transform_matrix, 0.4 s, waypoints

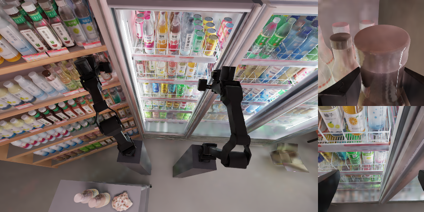R 351 -228 418, 75 1 -66, 0 -100 -2, 85. L 444 460 440, 95 19 -25, 20 -98 2, 37. Camera -164 39 1012, 50 3 -86, 7 -100 0
right matrix: 0.660 -0.002 0.751 0.351 -0.014 -1.000 0.010 -0.228 0.751 -0.017 -0.660 0.418; gripper: 0.085
left matrix: 0.241 0.202 0.949 0.444 0.070 -0.979 0.190 0.460 0.968 0.020 -0.250 0.440; gripper: 0.037

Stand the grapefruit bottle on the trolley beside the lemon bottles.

right matrix: 0.659 -0.001 0.752 0.351 -0.014 -1.000 0.010 -0.228 0.752 -0.017 -0.659 0.418
left matrix: 0.267 0.219 0.938 0.420 0.075 -0.976 0.206 0.457 0.961 0.015 -0.277 0.449; gripper: 0.000
